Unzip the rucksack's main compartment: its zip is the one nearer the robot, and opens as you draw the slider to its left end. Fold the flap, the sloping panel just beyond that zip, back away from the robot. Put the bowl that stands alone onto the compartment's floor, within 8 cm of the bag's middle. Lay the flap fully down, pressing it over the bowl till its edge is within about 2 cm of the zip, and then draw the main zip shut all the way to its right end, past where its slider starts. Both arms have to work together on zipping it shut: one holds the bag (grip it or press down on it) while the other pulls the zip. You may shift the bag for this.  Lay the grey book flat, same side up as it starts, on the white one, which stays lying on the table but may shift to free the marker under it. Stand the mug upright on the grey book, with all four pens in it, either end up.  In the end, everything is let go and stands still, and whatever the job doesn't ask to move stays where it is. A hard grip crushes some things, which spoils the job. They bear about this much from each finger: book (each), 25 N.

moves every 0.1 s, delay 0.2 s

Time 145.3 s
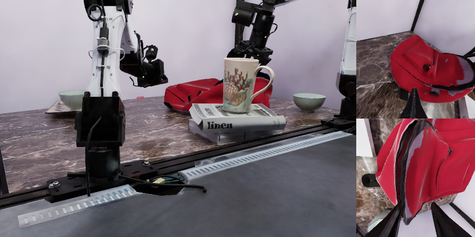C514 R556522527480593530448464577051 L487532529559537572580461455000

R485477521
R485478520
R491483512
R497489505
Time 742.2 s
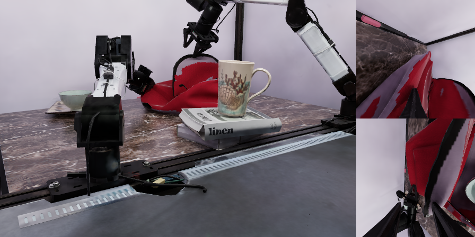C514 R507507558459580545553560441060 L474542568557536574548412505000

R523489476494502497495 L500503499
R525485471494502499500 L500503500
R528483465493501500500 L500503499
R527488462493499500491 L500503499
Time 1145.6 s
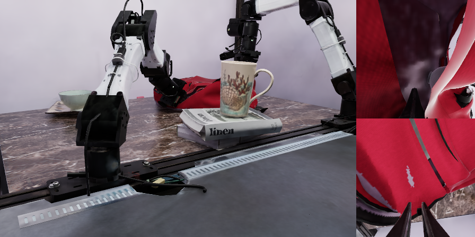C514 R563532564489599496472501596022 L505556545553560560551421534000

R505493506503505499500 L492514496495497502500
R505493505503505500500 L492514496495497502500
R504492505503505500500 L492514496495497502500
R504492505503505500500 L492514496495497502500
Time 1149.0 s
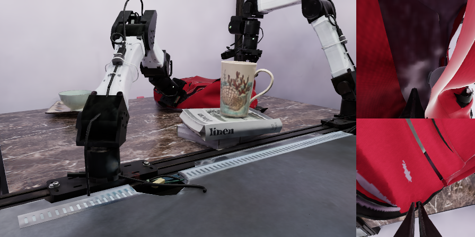C514 R565530565490599501477497597009 L505556545553560560551421534000

R501502499 L492514496495497502500
R501502499 L492514496495497502500
R500502500 L492514496495497502500
R500502500 L492514496495497502500
R500502500 L492514496495497502500
R500502500 L492514496495497502500
R500502500 L492514496495497502500
R500502500 L492514496495497502500
R500502500 L492514496495497502500
R500502500 L492514496495497502500
R500503501 L492514496495497502500
R500504503498498500492 L492514496495497502500
R500505504498497501492 L492514496495497502500
R500505505497496502492 L492514496495497502500
R500506506497496502492 L492514496495497502500
R500507508497496502492 L492514496495497502500
R499508509498496501492 L492514496495497502500
R499509510498496501492 L492514496495497502500
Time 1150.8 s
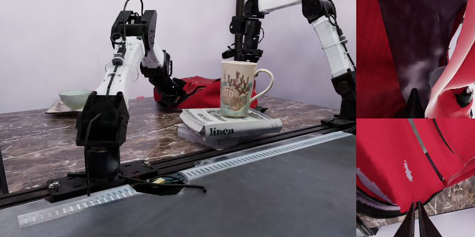C514 R565530565487599498473498596009 L505556545553560560551421534000

R500510511498497501492 L492514496495497502500
R500511512498496501492 L492514496495497502500
R500512513498497501492 L492514496495497502500
R500513514498497501492 L492514496495497502500
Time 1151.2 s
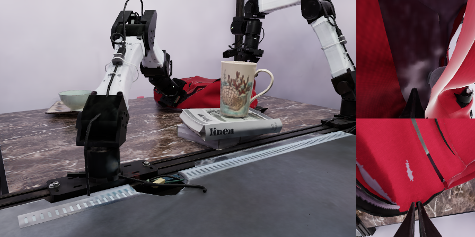C514 R565530565485599494469501595009 L505556545553560560551421534000

R499514515499497501492 L492514496495497502500
R499515516499497501492 L492514496495497502500
R499514516 L492514496495497502500
R499514516 L492514496495497502500
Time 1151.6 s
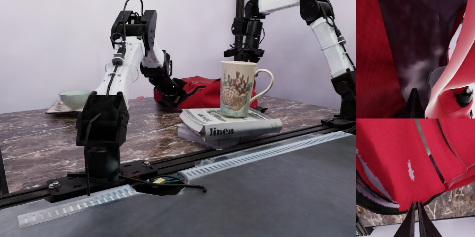C514 R566530566483598490465503594009 L505556545553560560551421534000

R499514516 L492514496495497502500
R499515516 L492514496495497502500
R499515516 L492514496495497502500
R498515516502501499492 L492514496495497502500
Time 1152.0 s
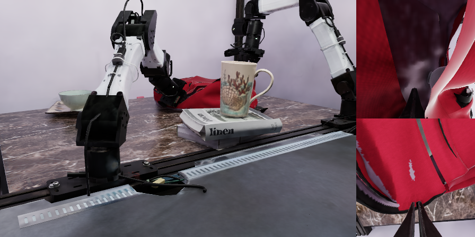C514 R566530566482598489464504593009 L505556545553560560551421534000

R498515516502501499492 L492514496495497502500
R498514516503501499492 L492514496495497502500
R498515516503501499492 L492514496495497502500
R498515516503502499492 L492514496495497502500
R498514516503502499492 L492514496495497502500
R498514515503501499492 L492514496495497502500
R498514515503501499492 L492514496495497502500
R500500500500500500492 L492514496495497502500
L492514496495497502500
L492514496495497502500
L492514496495497502500
L492511496495497502500
L493508497495497502500
L493505497495497502500
L494501497495497502500
L494498497496497502500
L495495497496497502500
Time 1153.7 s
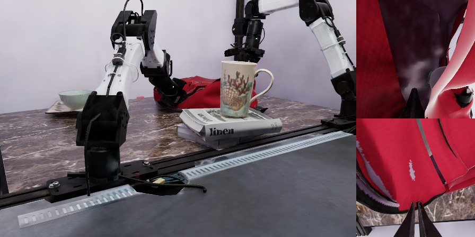C514 R566530566482598489464504593009 L505556545553560560551421534000

L495492497496497502500
L495489497496497502500
L495489497497497501500
L496490498497498501500
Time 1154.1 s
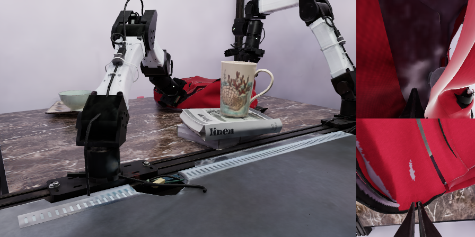C514 R566530566482598489464504593009 L505556544552562559552422536000

L496489498498498501500
L496489498498498501500
L496489499
L495489499
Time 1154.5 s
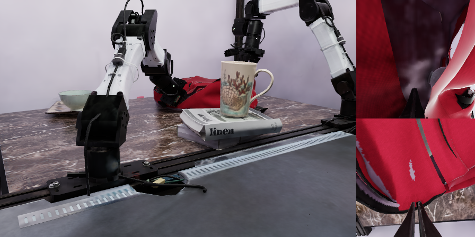C514 R566530566482598489464504593009 L505556544552562559552423536000

L496489499
L496490499
L496490500
L496490501
